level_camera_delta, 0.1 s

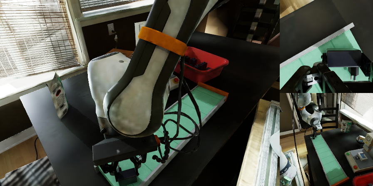R -59 468 240, 7 97 -25, -97 0 -26, 55. Camera 535, -3 59 81, 100 4 0

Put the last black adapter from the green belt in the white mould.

R505487505500498500460
